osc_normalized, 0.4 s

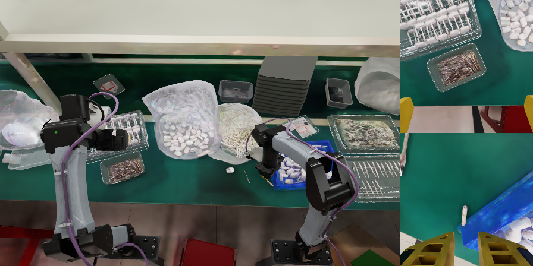R 282 -219 59, -13 -16 -98, 74 -68 1, 16. L 271 357 318, 47 0 -88, 1 -100 0, 93. Camera -115 44 965, 54 2 -84, 3 -100 -1

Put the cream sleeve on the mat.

[0.001, 0.000, -0.003, -0.003, -0.001, 0.008, 0.67, 0.000, 0.000, 0.000, 0.000, 0.000, 0.000, -1.00]
